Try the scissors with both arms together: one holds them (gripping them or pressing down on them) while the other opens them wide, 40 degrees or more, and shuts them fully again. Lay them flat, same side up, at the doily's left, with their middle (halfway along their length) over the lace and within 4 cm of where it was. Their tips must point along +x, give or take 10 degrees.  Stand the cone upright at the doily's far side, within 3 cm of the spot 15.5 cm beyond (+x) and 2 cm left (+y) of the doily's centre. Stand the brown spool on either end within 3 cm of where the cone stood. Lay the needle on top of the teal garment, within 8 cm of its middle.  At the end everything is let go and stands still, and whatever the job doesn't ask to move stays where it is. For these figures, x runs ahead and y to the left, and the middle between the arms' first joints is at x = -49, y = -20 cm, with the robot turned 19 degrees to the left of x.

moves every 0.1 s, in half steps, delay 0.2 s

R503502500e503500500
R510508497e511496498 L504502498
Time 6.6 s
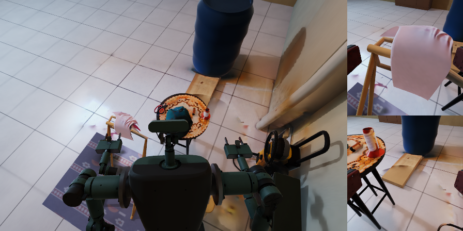C560 R595778364494537593600503505086e602757225 L389787375498534594600497503086e394772235

R519512494497500498500e522492496 L504502498
R529518491495500494500e535488496
R537522490495500494500e545484495
R544524487493500493500e555478495
R554526487493498493500e567472496
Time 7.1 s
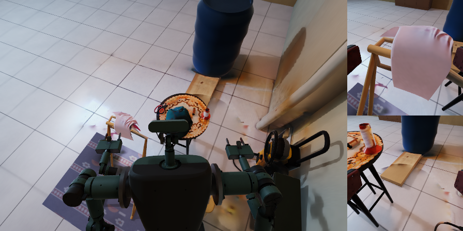C560 R599780364495538592600501505086e608755224 L389787375498534594600498503086e394772235

R561526487494498491500e576464498
R568524487493498490500e582458502
R574520489491496489500e589450507
R579514493491496489500e592442512
R584508496492494487500e595434519
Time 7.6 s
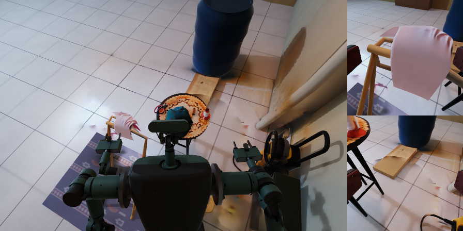C560 R613786361496544590600494508086e626746225 L389787375498534594600497503086e394772235

R585502502492494487500e596424527
R586494507490492486500e595418539
R584486516490490486500e591410548
R580478525491492489500e587404557
R573470535491490489500e580400570
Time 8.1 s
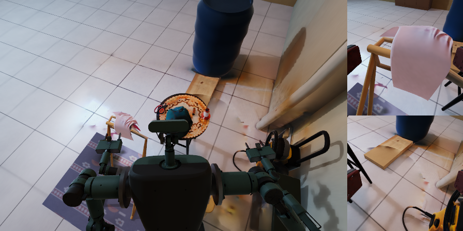C560 R634787361496552586598485514086e651728232 L389787375498534594600497503086e394772235

R563462545491488489500e572396581
R554456556489486487500e561394593
R540452568488486489500e552394603
R524450576489488492500e537396613
R507448583490486493500e523400620
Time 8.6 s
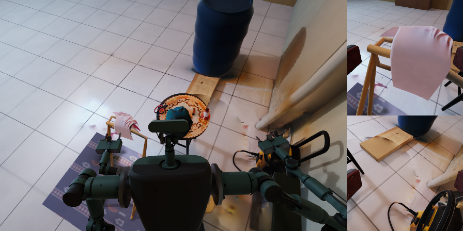C560 R651778372492560580594477526086e669701253 L389787375498534594600497503086e394772235

R488448590489486492500e510406627
R470450597489486492500e495408634
R447458598487486493500e481422636
R432460599488488496500e466430633
R413464598490488497500e455438632
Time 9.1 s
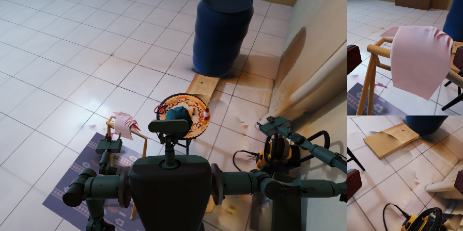C560 R648766395487569571589477539086e672677285 L389787375498534594600497503086e394772235

R393472591488488499500e442448629
R379478583488488499500e433458624
R368486575488490499500e425468619
R357492565490492500500e418476611
R348496554489490502500e412484602
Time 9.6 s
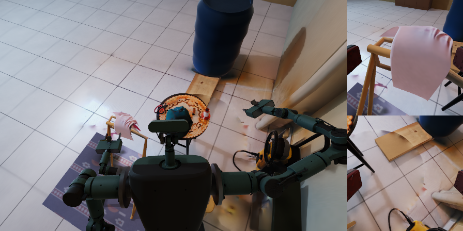C560 R623758419482577562585480549086e658662318 L389787375498534594600497503086e394772235

R343502540490492503500e409490592
R341506529489494505500e407496581
R344510519490492503500e406502573
R349512508491496506500e409506562
R354514498491496506500e413508553
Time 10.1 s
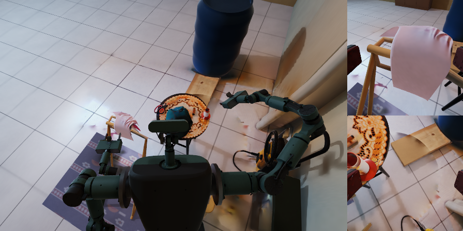C560 R584759430477582552582487556086e635659343 L389787375498534594600497503086e394772235

R364514491491496506500e419512545
R374512484492496504500e426512535
R388510481494498505500e433512528
R401510481494498505500e440512521
R418508481495498504500e451510517
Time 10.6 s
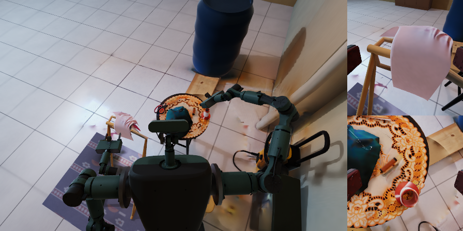C560 R549762428472585545581495559086e614661355 L389787375498534594600497503086e394772235

R434506482495500504500e462508512
R452504488e473506507
R473502493e485504504
R490500497e496502502
R496498499
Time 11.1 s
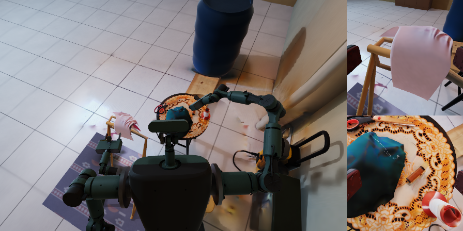C560 R533764424470586542580499560086e604663359 L389787375498534594600497503086e394772235

hold
hold
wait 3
R497500498496502502500 L507498507499502502460
R495502497495506504500 L516494516497504500460
R495500497496508502500 L519492521497506500460
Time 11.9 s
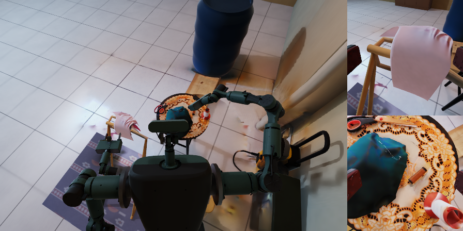C560 R532764424470586541580500560086e603663359 L389788376499534594600497503080e394773236

R493500495494506501500 L519490521499506502465
R493500495494506501500 L520492520499506502477
R493500495495508504500 L520492520497506500490
R495500494495508504500 L519492521496506502500
R498500496494506501500 L517492517
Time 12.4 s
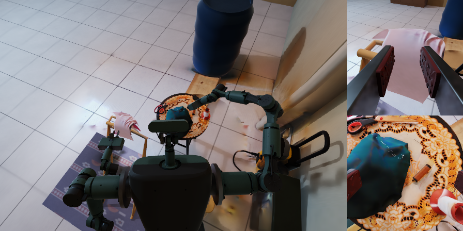C560 R530764423470587539584504554086e602663359 L394786380503537593600498498022e391775242

R495500497494506501500 L517492517499504502500
R493500495496506502500 L519492518497506500500
R495500494496506502500 L519492521497506500500
R495500494493508503500 L519492521497506500500
R495500497493508503500 L519490521499506502500
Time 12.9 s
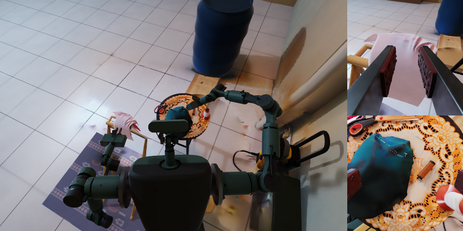C560 R529764422471588537587508549086e601663359 L399784385506539592600499494020e388778249

R495500497496508502500 L519492521499506502500
R495500494496506502500 L520494520496506502500
R495500497496504502500 L517492517
R495500497494506501500 L517492517499506502500
R496500495493508503500 L520496520497506500500
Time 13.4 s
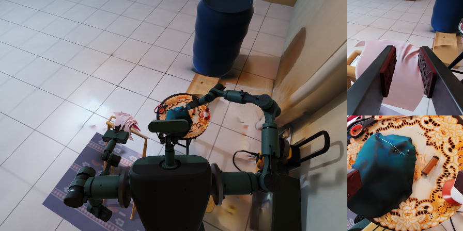C560 R528764421472589535590512542086e599663359 L404782390511542590599500488020e386780258

R495500494493508503500 L519496521497506500500
R495500494494508501500 L519496521499506502500
R495500497496508502500 L519496521498506503500
R493502495495506504500 L522494521496506502500
R495502494493506503500 L519494521497506500500
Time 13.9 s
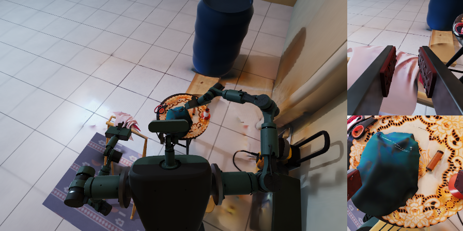C560 R527764419472591531592516535086e598664360 L409781395515544589599501483020e384781266

R496500495494506501500 L517496517
R497500498496506502500 L517498517499506502500
R495500497496506502500 L519500518496506502500
R495500494496508502500 L519498521496506502500
R495500494493508503500 L521498522497506500500
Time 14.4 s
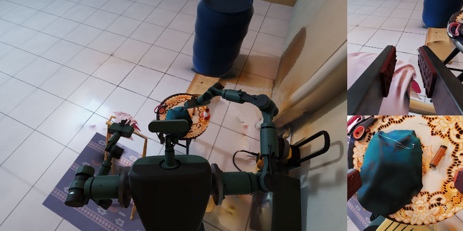C560 R526765418472592529594519529086e597664360 L414781400519546587598501478020e383781275

R493500495493506503500 L522498521497506500500
R493500495496508502500 L520498520499506502500
R495500494496508502500 L519500521499506502500
R496500495496506502500 L517500517497506500500
R495500497494506501500 L517498517497506500500
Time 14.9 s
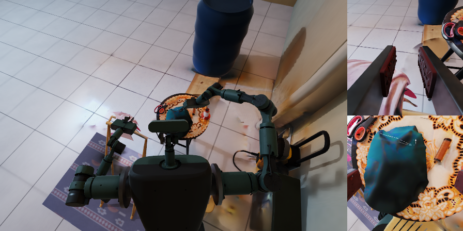C560 R524765417472592527595523521086e596664360 L419781405523549584596502473020e382781284

R495500497494506501500 L518500520496506502500
R493500495495506504500 L519502521496506502500
R495500494495508504500 L522500521499506502500
R496500495493508503500 L522500521499506502500
R496500495494506501500 L520500520497506500500
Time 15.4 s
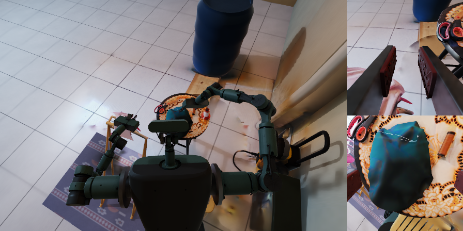C560 R523765416472593524596525514086e595664360 L424781410527552581595502468020e381779292

R493500495494506501500 L519500521497506500500
R493500495496506502500 L517500517497506500500
R495502497496506502500 L517500517498506503500
R495500497496508502500 L518500520498506503500
R495500494493508503500 L519500521497506500500
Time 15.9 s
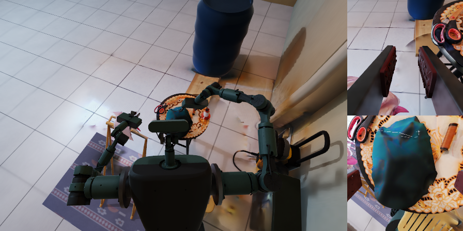C560 R522765414472594521596527506086e594665360 L429782416530555578593502462020e381777300

R495500494493506503500 L522500521497506500500
R495500497495506504500 L522500521497506500500
R495500497496508502500 L519500521497506500500
R495500494494508501500 L519500521496506502500
R495500494494506501500 L517500517498506503500
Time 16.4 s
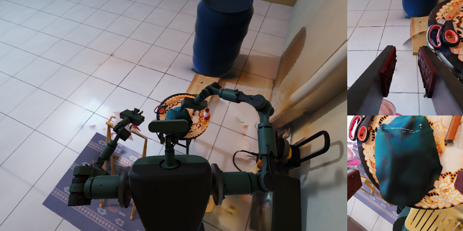C560 R521765413471594518595530499086e594665361 L434783420534557575591502458020e381775307

R495500497496506502500 L517500517499506502500
R495500497495506504500 L519500518497506500500
R495500494493508503500 L522500521497506500500
R495502494494508501500 L522500521497506500500
R495500497496506502500 L520500520497506500500
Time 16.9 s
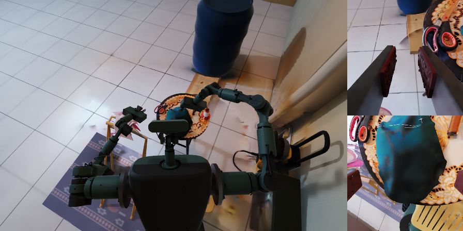C560 R519765412470594515594531490086e593666361 L439783426537560571588502452020e383771315

R495500497495506504500 L520500520497506500500e525490523
R495500494493508503500 L519500521496506502500e528490523
R496500495494506501500 L519498518497506500500
R497500498496506502500 L519500518499506502500
R493500495496508502500 L519502518499504502500
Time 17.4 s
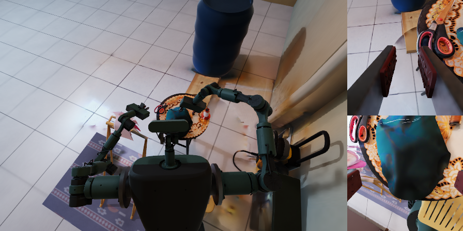C560 R518765410470594513593532483086e593666361 L444784430540563567585501448019e387769321

R495500494493508503500 L520502520497504500500e528490520
R495500494493508503500 L520504520497506500500e530488519
R495502494493508503500 L522502521497506500500
R493500495494508501500 L519502521497506500500
R493500495494508501500 L519500521497506500500
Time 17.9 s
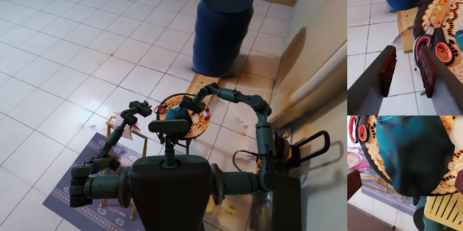C560 R517765409469594510591533475086e592667361 L449785435543565563582501443019e391765326

R495500497 L515500513e528492513
R496500495496506502500 L512506511499502502500e534498504
R495500494492508504500 L513516512497502500500
R493500493492510504500 L514520515498504499500
R492500494493510503500 L516518516
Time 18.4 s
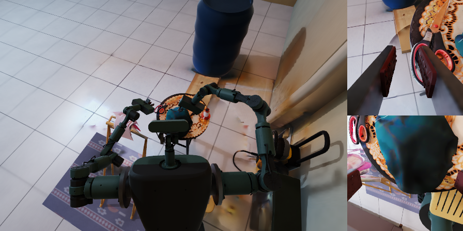C560 R516765408468594508589533468086e591667361 L453787439544566560580501440019e396762330

R493500495493508503500 L514516515499502502500e527494507
R493500495495508504500 L511514513e530494507
R495502494495508504500 L510514510
R495500494494508501500 L505516506
R496500495494506501500 L504516505
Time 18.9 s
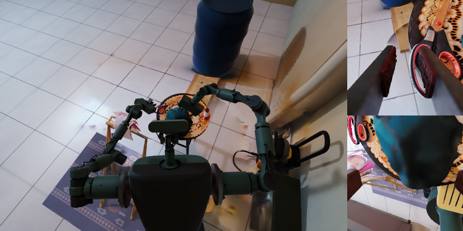C560 R514765406465594505585533458086e591668362 L457792442545567558579500438019e401760332

R495500497496506502500 L504514505
R495500497496506502500 L504512505e520500497
R495500497496504502500 L502510504e520500497
R497500498496504502500 L503510502
R497500498 L503510502
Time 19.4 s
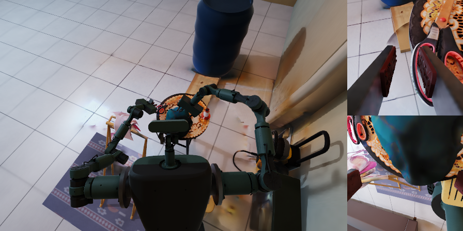C560 R513766405464593503581533452086e591669362 L457796444545567559579500438019e403760333

R497500498497504500500 L503508502
L503508502
R500500497497504500500 L502508504
L500506503
R495500497496506502500 Le515500496
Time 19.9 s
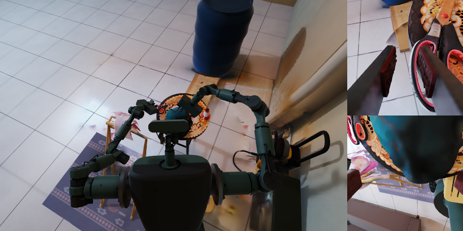C560 R512766404463593502579532448086e591669362 L458798444545567558579500439019e405760332

R493500495495508504500 Le518500496
R493500493493508503500
R493500493493510503500
R493502493492510504500
R493502495492508504500
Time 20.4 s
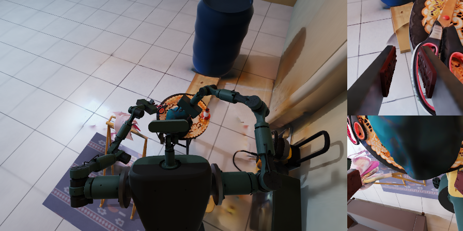C560 R511765403461592500574531441086e591670362 L458798445545567559579501439019e407760332

R498502496496504502500
hold
hold
hold
hold
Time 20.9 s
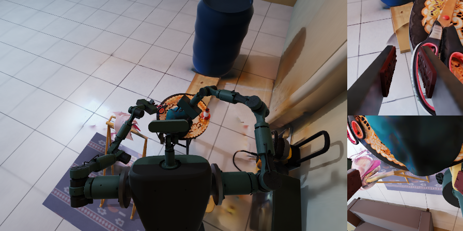C560 R510766402460592498572530437086e591670363 L458798445545567559579500439019e407760332

L506504499
L510510497500502500500
L511510495
L510508497
L508508499
L506508499
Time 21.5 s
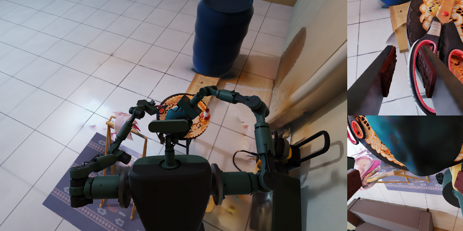C560 R510766402460592498572530437086e591670363 L460800445546567558578500438019e408760332

L504508498
L504508498
L503508500
L503508500500502500500
L503506500
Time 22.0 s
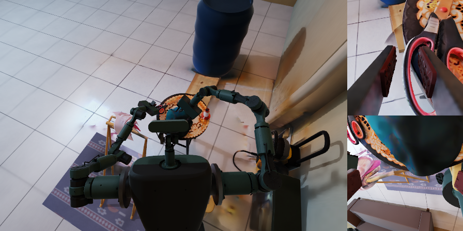C560 R510766402460592498572530437086e591670363 L461802444546567558578500438019e409760332

L503506500e515500496
L500508500e515500496
L503508500
L500508500
L500508500
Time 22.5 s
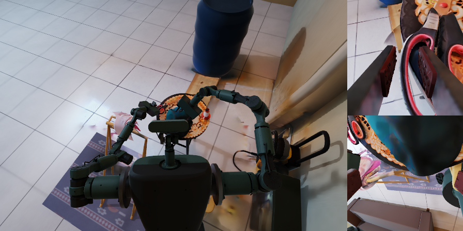C560 R510766402460592498572530437086e591670363 L461804444546567558578501437019e410760331

L500506500
L500502500500500500481
L500500500500500500481
L500500500500500500491
L500500500500500500491
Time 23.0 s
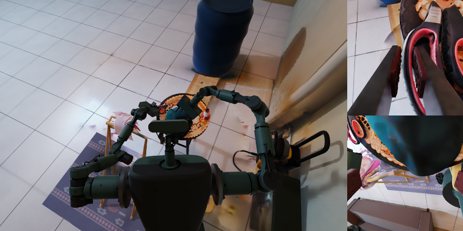C560 R510766402460592498572530437086e591670363 L462805444546567558578501437010e410760331

L500500500500500500491
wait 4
L500488500
L500476500
L502472501
L502470501
L500476500
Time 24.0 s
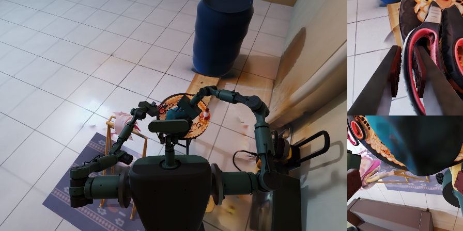C560 R510766402460592498572530437086e591670363 L461803444546568557578500437010e410760331

L502478497
L507476493500502500491
L509474491
L509474491500502500491
L507474493500504500491
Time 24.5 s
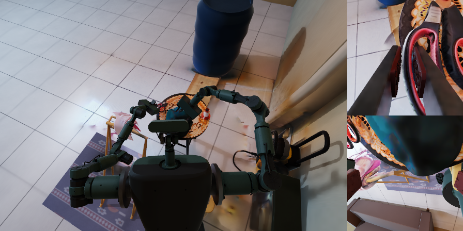C560 R510766402460592498572530437086e591670363 L462797443546568557577501437010e411760331

L506482495
R497504500 L509484491501502498491e513502495
R496508499 L513484485501504498491e516504492
R496510499 L517482483498506499491
R496510499 L517484483
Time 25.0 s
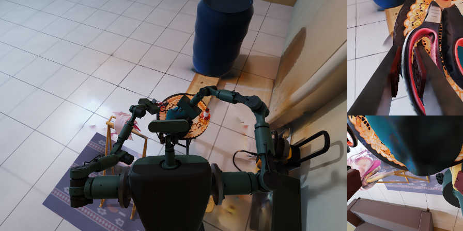C560 R510766402460591498572530437086e591671363 L465791441548567556575501434010e412760331

R496510499 L516484484500504500491
R496510499 L516482484500506500491
R496508499 L513486485
R496508499 L514488483500506500491
R496510499 L516488482500506500491
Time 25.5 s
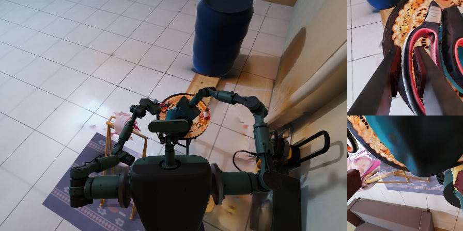C560 R508769402459591498572531437086e590672363 L468787436551568553573500431010e414760330

R496510499 L518488481500506500491e520502490
R496510499 L518488481500506500491e523502489
R496510499 L518486481501506498491
R496510499 L517488483
R497508500 L516492484500504500491
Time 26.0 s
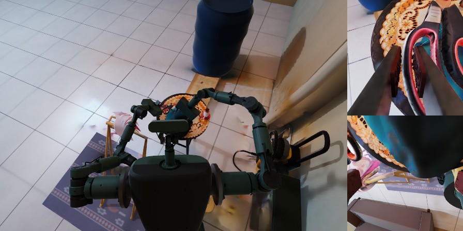C560 R507771401459591498572531437086e589674364 L473783432554568551568500427010e417761329

R498506499 L510494490
R498506499 L507498490500504500491
R497506500 L511498488
R497506500 L512498487500504500491e519500491
R498504499 L511500488e520500492
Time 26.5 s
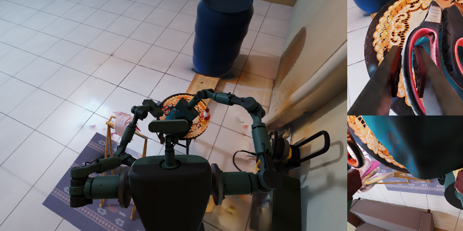C560 R506773401459591498571531437086e588675364 L476782428556567549566500425010e419761327

R498504499 L511500491498504499491
R497506500 L509500491
R498506499 L509498491
L507498493500502500491
R500502500 L507500493
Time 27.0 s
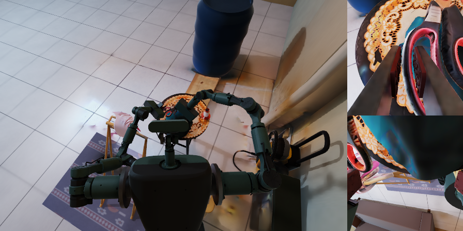C560 R506774401459591498571531437086e588676364 L479782425557568547563500423010e421762326

R497504500 L505500493500502500491e516500492
R497504500 L506500492e519500491
R500504500 L507498493500502500491
R500504500 L506498495
L506498495500502500491
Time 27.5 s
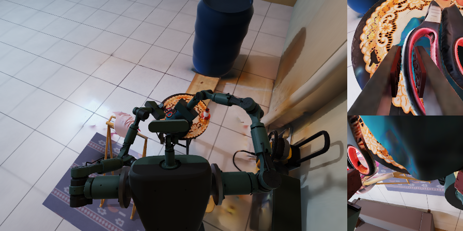C560 R505775401459591498571531437086e587677364 L480782424558568546562500422010e423762325

R498502499 L507500493
R498504499 L506500492500502500491
R497504500 L506500492
L505500496500502500491e515498493
Le513498495
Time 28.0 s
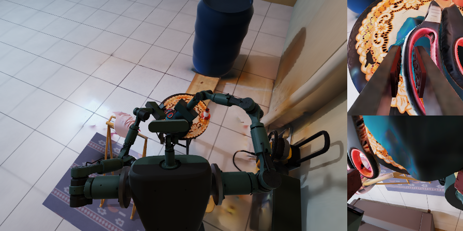C560 R505776401459591498571531437086e587677365 L482781422558568545561500421010e424762324

hold
hold
hold
R492508501
R483516503498502499500
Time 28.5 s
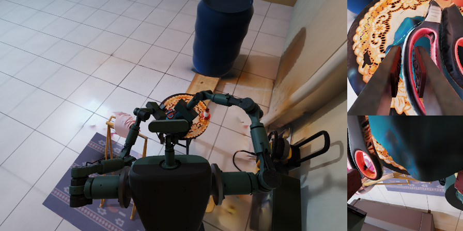C560 R505776401459591498571531437086e586678365 L482782421559568544560500420010e426762323

R482518502
R482520502
R482522502
R487518501
R490518500
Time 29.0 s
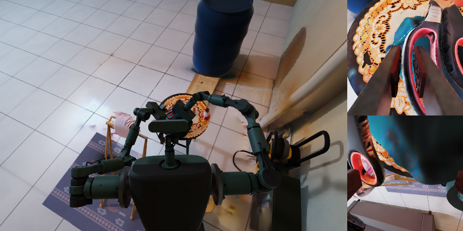C560 R501780402460592498571530436086e582681365 L482782421559568544560500420010e426762323

R488524499
R491518499
R494518498
R493524500
R494518498
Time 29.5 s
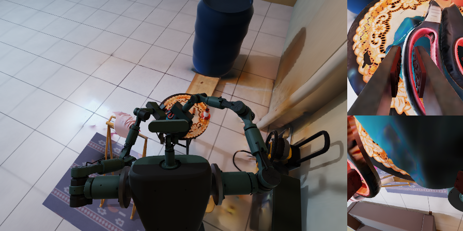C560 R498785402460592498571530436086e580685365 L482782421559568544560500420010e426762323

R509508494504490501500
R523504492510480500500
R522502494510482500500
R522502496509480501500
R527502497509478501500
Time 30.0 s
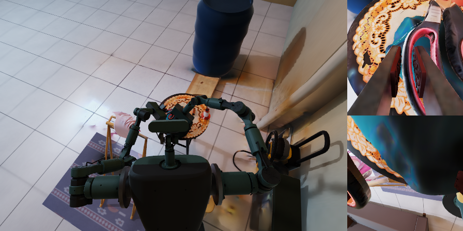C560 R500788400460592498576532444086e581687366 L482782421559568544560500420010e426762323

R523502499507482500500
R520502500507484500500
R520500500507484500500
R522502501507484500500
R517502500507486500500
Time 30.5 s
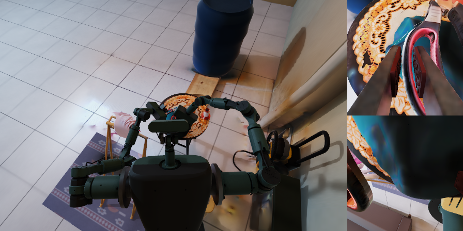C560 R506789400460591498585536461086e587687366 L482782421559568544560500420010e426762323

R514500500506488499500
R513500502504490501500
R513500502504490501500
R513500502504490501500
R510500503503492500500
